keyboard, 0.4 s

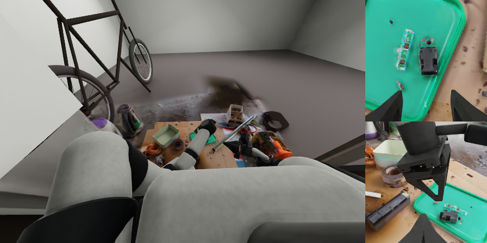R 237 530 333, -81 21 55, 57 0 82, 0. L 140 605 437, 26 93 24, 66 1 -75, 42. Base. Camera 696, -2 71 70, 100 3 0

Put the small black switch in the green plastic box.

R> r1 w1 L> d4 r2 q1 z2
